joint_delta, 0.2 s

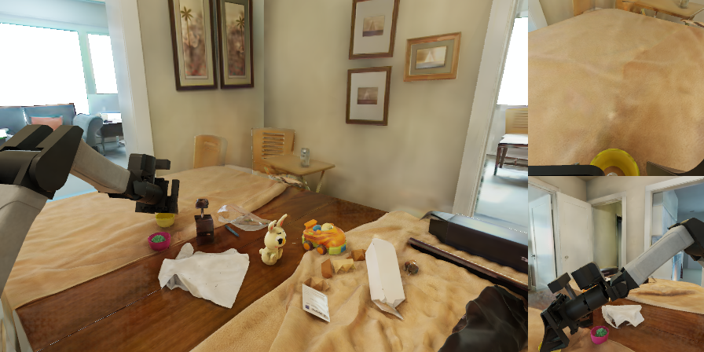R joints 40 131 93 11 -3 -2, 469 407 52, 64 61 -46, 69 -72 1, 73. Camera 126 -466 437, 63 72 -29, 76 -65 0

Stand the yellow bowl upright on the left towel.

R499526499519499499499
